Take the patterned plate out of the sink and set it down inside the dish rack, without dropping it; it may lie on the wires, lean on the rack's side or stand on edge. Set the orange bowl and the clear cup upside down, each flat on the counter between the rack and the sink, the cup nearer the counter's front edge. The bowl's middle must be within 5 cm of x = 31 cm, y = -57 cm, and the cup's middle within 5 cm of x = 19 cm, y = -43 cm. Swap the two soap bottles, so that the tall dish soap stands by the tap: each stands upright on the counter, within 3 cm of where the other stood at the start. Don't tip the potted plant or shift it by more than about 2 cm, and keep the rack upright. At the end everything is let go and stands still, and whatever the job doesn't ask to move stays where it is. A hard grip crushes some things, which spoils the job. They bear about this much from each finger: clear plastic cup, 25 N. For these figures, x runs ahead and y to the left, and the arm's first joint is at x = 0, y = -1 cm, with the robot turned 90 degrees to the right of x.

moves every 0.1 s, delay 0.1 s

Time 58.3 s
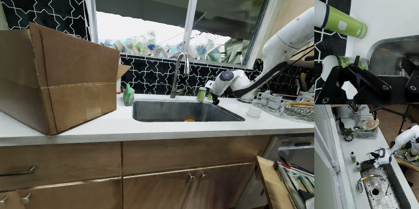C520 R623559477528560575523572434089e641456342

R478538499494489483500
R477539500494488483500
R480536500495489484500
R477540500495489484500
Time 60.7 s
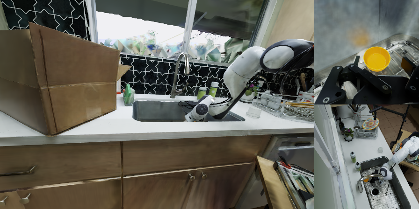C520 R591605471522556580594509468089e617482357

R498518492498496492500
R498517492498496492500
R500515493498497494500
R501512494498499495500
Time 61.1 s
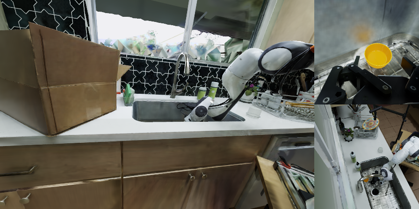C520 R590608470521555581596504472089e616483357

R502510495499500496500
R502510495499500497500
R503510495499500497500
R503510495499500497500
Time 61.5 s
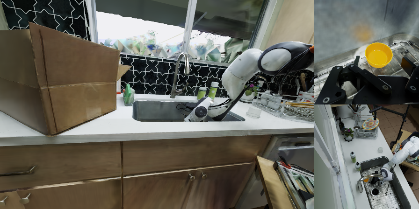C520 R589608470521555581596502473089e615483357

R502509495
R501507496
R500503497
hold
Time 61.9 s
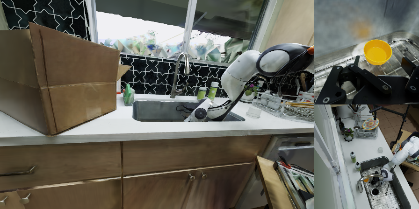C520 R590611469522555581597500474089e615484357

hold
R501499500
hold
hold
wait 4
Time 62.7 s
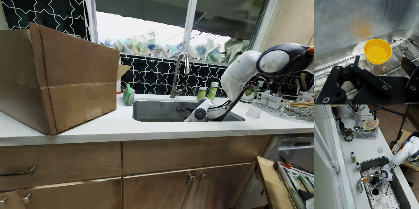C520 R590611469522555581596500474089e615485358

hold
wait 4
R503506512
R506514524
R506517527
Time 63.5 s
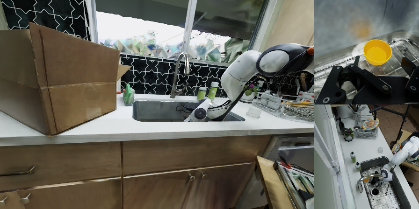C520 R591610470523555581596500473089e615485358

R506525530
R503531530
R500529525
R497526521498498502500
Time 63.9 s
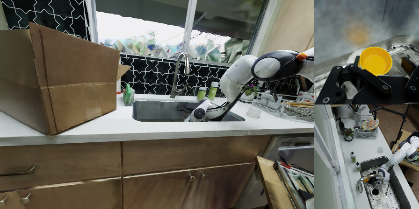C520 R594613478524554581596499472089e616490362

R495520514498498502500
R494516509498498502500
R493512505
R494511502
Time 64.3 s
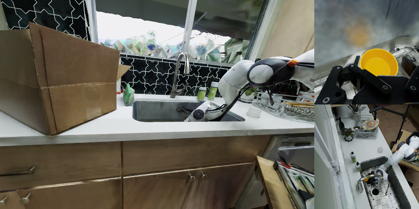C520 R595617482524554581596499472089e617495365

R494510501
R495511501
R497510502499499501472
R499507502499499500472
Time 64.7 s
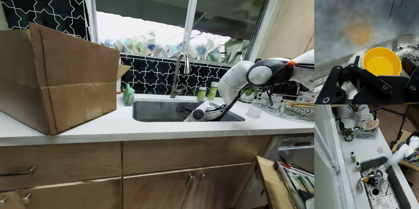C520 R594618482523555580596500473087e617496365

R500504502500500500474
R500501502500500500485
R501501500500500500486
R501501499500500500486
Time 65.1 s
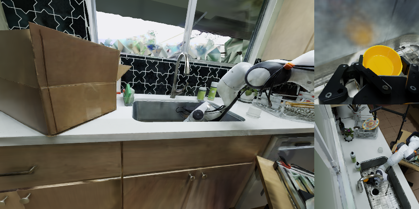C520 R593619483522555580596500473075e617497366

R501494498
R501487498
R501471498
R501456498
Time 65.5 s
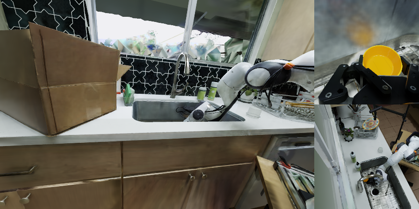C520 R593619483522556580596500473075e617497366

R501458497
R502467494
R504480490
R505489489
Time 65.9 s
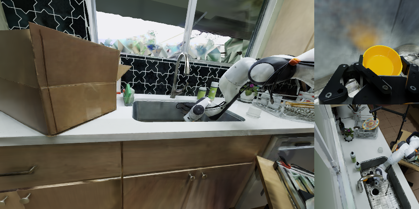C520 R592611485521555581596501474075e618493365

R505492489
R504491490
R503490492
R502491494
